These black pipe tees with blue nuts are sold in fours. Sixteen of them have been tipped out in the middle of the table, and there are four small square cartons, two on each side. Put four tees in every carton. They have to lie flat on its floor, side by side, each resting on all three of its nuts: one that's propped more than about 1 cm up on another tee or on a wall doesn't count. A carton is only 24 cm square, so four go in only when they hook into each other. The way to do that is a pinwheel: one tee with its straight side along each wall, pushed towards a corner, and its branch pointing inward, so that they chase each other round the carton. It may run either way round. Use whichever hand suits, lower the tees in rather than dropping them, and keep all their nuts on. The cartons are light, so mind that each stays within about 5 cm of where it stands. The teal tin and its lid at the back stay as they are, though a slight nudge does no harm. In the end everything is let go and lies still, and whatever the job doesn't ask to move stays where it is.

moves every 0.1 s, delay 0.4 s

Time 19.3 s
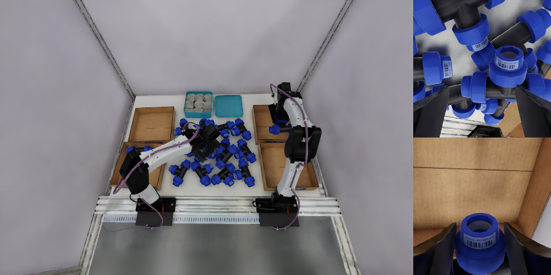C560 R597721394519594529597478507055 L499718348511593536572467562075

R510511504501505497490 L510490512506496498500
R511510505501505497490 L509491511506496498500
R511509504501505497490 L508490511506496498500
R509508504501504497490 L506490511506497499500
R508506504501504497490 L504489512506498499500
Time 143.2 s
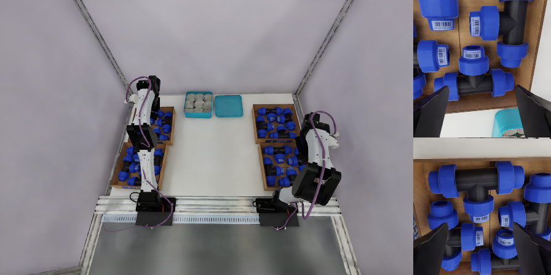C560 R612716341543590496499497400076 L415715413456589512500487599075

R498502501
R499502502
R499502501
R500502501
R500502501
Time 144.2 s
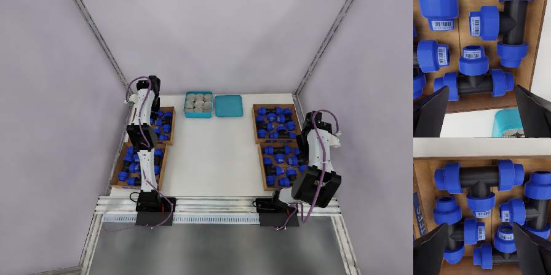C560 R612714341543590499498499400076 L415715413456589512500487599075

hold
hold
hold
hold
hold
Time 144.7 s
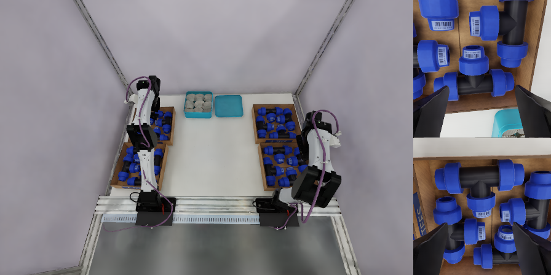C560 R612714341543590499498499400076 L415715413456589512500487599075

hold
hold
hold
hold
hold
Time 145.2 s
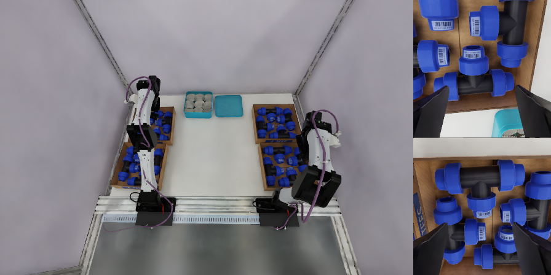C560 R612714341543590499498499400076 L415715413456589512500487599075

done
